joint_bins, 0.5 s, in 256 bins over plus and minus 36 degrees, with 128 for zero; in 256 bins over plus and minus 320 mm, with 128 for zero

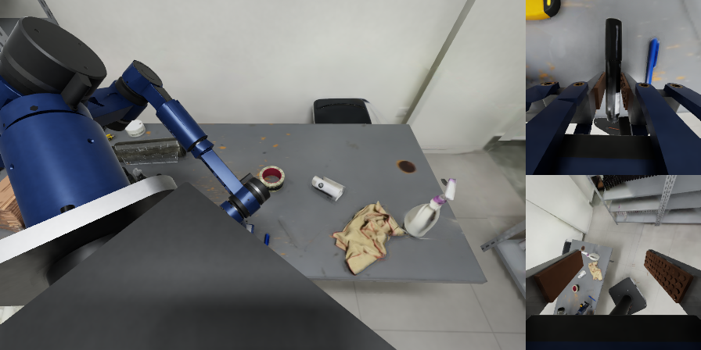R joints 98 -11 -121 -54 -139 -78, 254 -503 769, 59 2 -81, -51 -76 -39, 75. L joints 47 56 -106 146 -67 50, 222 316 61, 16 12 -98, 55 -83 -1, 20. Torso joints 282. Base. Head 40 51. Camera 6 39 871, 47 41 -78, 65 -76 -1

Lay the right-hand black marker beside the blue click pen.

128 128 128 128 128 128 255 136 132 140 135 138 129 0 128 128 128 128 128 128
